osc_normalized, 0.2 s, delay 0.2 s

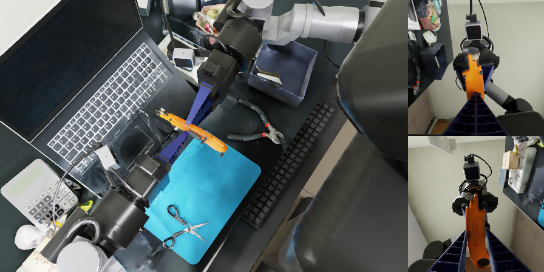R 329 18 270, -5 100 0, -5 0 -100, 31. L 323 45 273, 5 -100 0, -3 0 100, 0. Camera 149 219 955, 20 -27 -94, -81 -59 0

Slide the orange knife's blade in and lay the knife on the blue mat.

[0.000, 0.000, 0.000, 0.000, 0.000, 0.000, 1.00, -0.015, 0.003, -0.001, 0.000, 0.000, 0.000, 1.00]
